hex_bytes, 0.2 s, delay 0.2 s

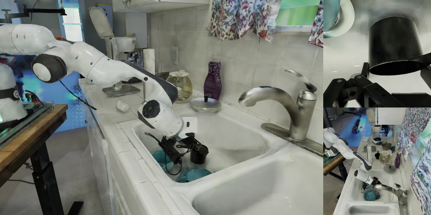R 168 492 772, 60 70 39, -48 -7 87, 76. Camera 367, 0 36 93, 100 0 0

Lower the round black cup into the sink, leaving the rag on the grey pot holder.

800800800800800800000
